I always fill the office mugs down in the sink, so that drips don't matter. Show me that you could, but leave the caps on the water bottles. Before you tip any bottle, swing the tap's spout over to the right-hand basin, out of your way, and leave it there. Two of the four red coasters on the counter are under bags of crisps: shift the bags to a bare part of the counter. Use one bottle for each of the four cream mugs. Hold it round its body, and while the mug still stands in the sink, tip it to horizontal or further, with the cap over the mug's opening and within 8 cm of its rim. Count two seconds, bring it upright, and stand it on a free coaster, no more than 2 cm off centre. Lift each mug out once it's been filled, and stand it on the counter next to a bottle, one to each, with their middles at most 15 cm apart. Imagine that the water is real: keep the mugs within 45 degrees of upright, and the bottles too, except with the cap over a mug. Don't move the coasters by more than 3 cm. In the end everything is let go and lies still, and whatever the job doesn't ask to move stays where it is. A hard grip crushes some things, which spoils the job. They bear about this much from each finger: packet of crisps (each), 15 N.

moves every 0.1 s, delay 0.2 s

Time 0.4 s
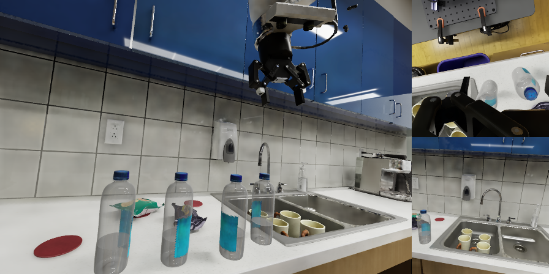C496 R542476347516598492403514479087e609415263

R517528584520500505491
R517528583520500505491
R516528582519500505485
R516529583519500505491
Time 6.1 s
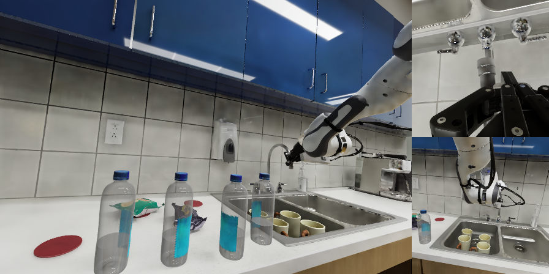C496 R615515484486564576401499483001e633435335

R543498524501491499499
R542497529501491499499
R541497532501491500499
R540496536501491500499
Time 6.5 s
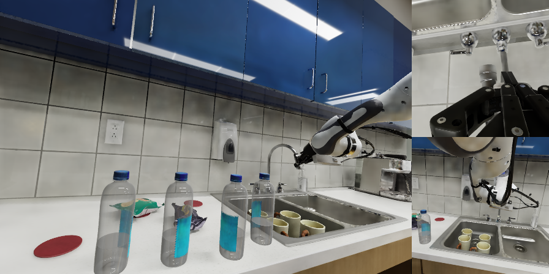C496 R628516488482565574403499477001e646443335

R539496539501492500499
R537495542502492500499
R535496545502492501499
R529496543501493501499
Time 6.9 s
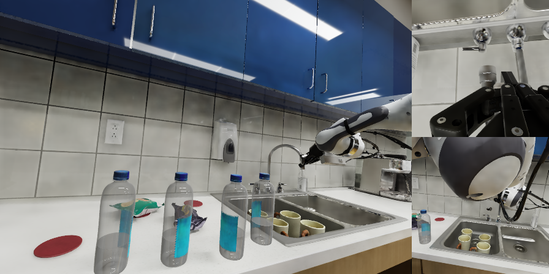C496 R639517497478565573404500471001e654455338

R524496541501494501499
R516496529501495501499
R511496518501496501499
R508496509
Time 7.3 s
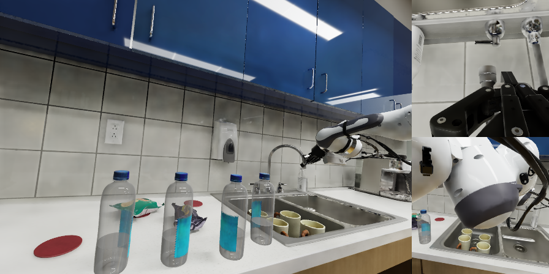C496 R647517508474565572406500466001e654467345

R508495503
R508495500
R507495499
R506495499
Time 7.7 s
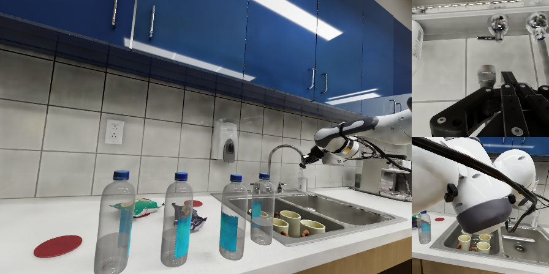C496 R647517511473564572406500465001e652472349

R504497499
R502499498
hold
R499501498
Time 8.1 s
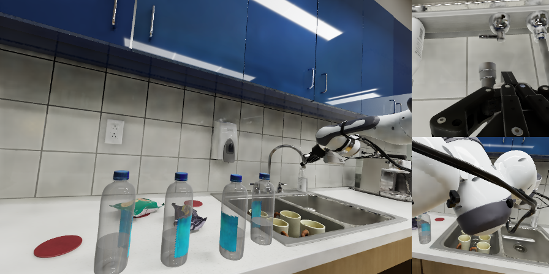C496 R649515511472564572407500464001e652472349

R499501498
R499501498
R499501498
R499501498
R499501498
R499501498
R499500499
R498500499
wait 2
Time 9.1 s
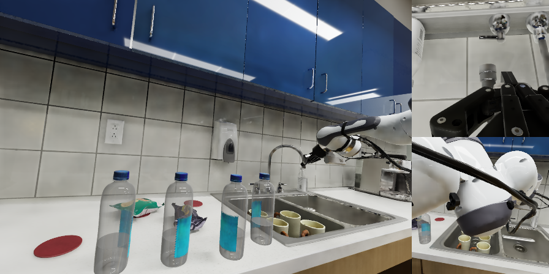C496 R649516511472564571407500463001e652472349

hold
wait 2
R491499491
R481499481
R464501468498498499499
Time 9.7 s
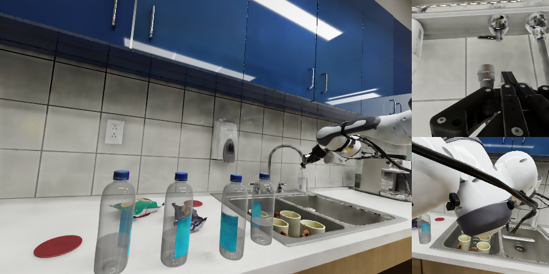C496 R649516511471564571407499463001e652472348

R451503456496496498499
R439507448494493496499
R433509444492490495499
R430512443491488494499
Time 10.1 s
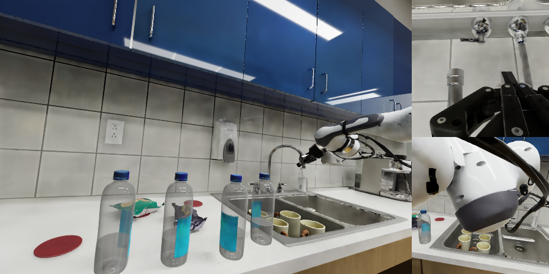C496 R638517504468565569409499458001e655466344

R431512444490487493499
R432512446490487492514
R433511447490487491505
R434510448491486490508
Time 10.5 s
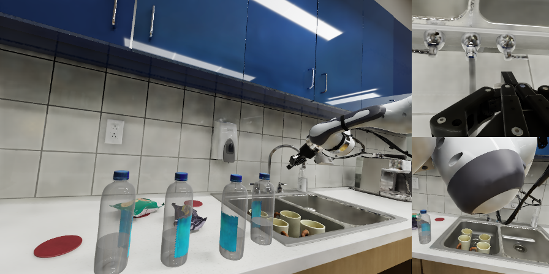C496 R615521489460571558417498445003e655457338

R435509449491486490500
R436508451492486489510
R437507453493486489505
R436506456494486488509
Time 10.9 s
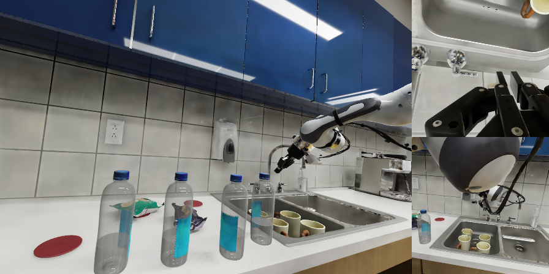C496 R592526474456578544427497432013e652450336

R435506458495486488505
R434505460495486487511
R434504461496486487506
R434503463497486487510
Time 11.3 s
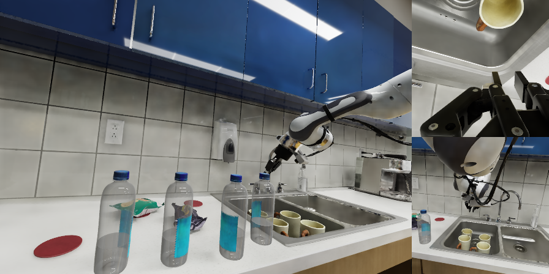C496 R571531458456585529440496420024e646444336

R434503464498486487505
R434503465498486487509
R434503466499487486506
R434503468500487486511
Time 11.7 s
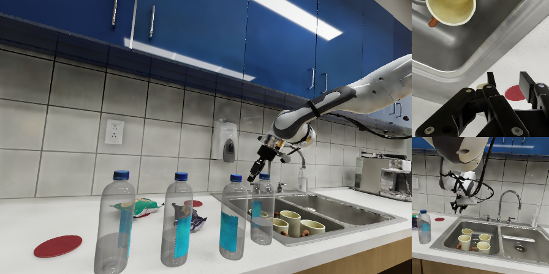C496 R549536443460590516455496411035e637440339

R434504469501487486506
R433504471502486486510
R433504473502486486506
R431502475503487486509
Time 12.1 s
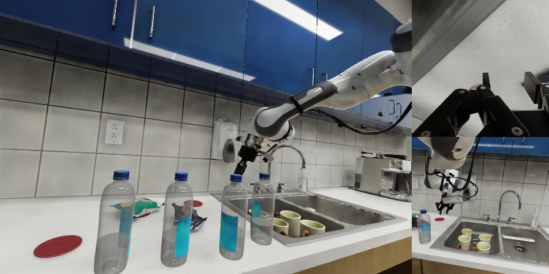C496 R528540427467594505471495404046e625438343

R429501477504487487505
R428501478505487487509
R426501478505486488506
R424502478505486488511
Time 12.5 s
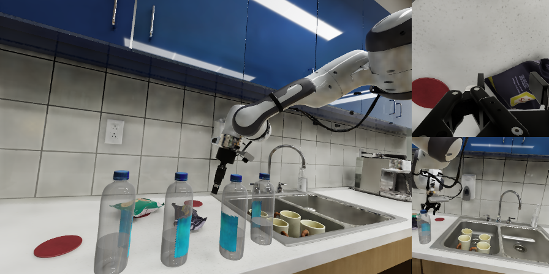C496 R508544412479598498488495401057e610438346

R422503478505486489506
R423505480504487490510
R426507482504488491505
R437507489504491494506
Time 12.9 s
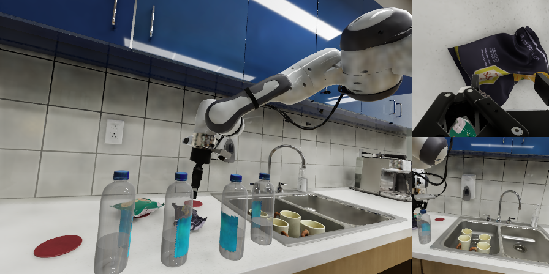C496 R488547399492600497505498400069e593440348

R447506495503494495500
R464504505503498497500
R476501512503500499500
R484499515503501500500
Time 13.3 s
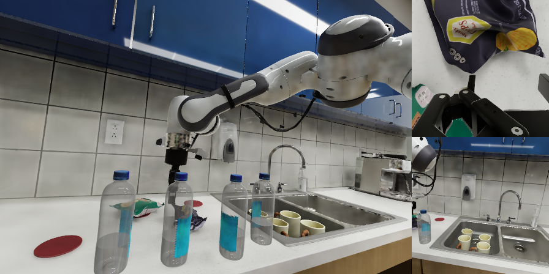C496 R473549390499600497517498402075e580445349

R488498515503502501500
R488497513503501500500
R488497512503501500500
R488497509503501500500
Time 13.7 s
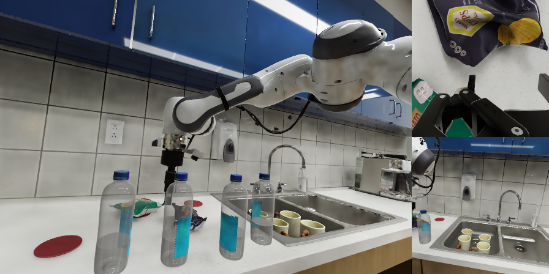C496 R471550391500600497518497402075e577448349

R491498506
R494499504
R498500502
hold
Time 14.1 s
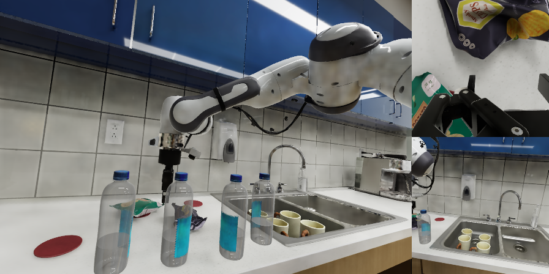C496 R468549393500600500518500402075e575449350

hold
R502500500
R502499499
R502499499
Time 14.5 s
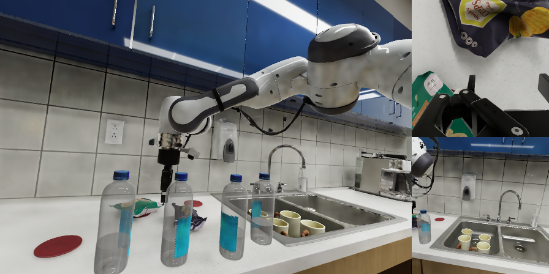C496 R467549393500600500517500401075e574450350

R502499499
R502499499
R502499499
R502499499
R502504493500496500500
R503509488500492500500
R503525487500491500500
R501539488500492501500
R501547494500494502500
R501551498499495503500
R512539505499497503500
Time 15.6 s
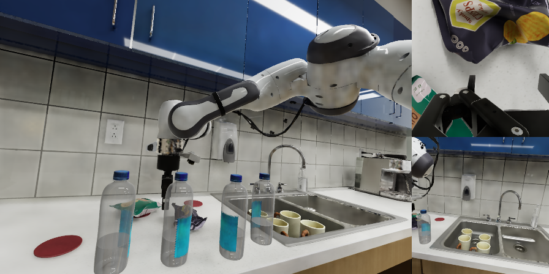C496 R469555390503600501522500402075e574450350

R523524510500498503500
R535510516500499503500
R544502518500500503500
R552498519501500503500
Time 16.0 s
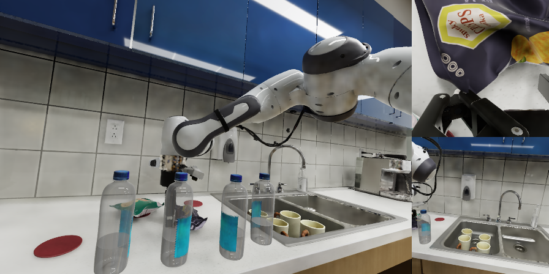C496 R474567392503600499522499402075e575454353

R555496516501501503500
R555495513
R554495510501501502500
R546494506
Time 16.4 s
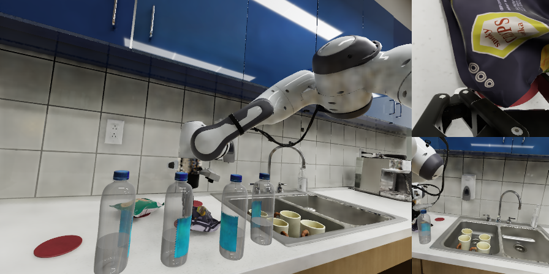C496 R488568400502600500519499402075e584451354

R538494503500500502500
R523493498
R510493494500498503500
R501493492499498503500
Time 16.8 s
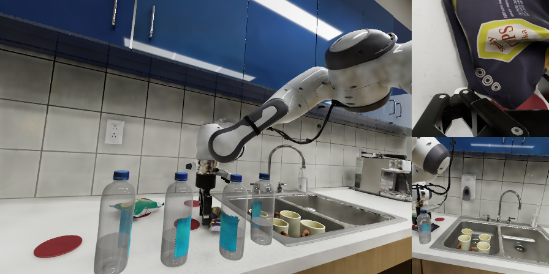C496 R503569405502600500516500401075e592446353

R497493491499498503500
R497494493499498503500
R497494494499498503500
R498495495500498503500
